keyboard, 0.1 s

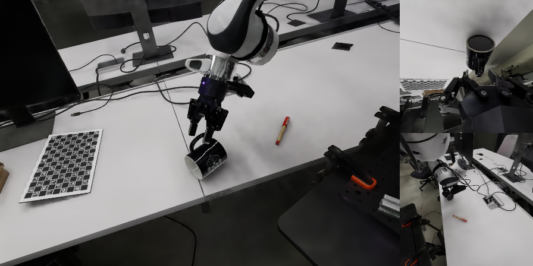R -65 457 488, -39 77 -51, 64 -18 -75, 61. Camera 572, -9 67 74, 99 13 0

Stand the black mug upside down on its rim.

-
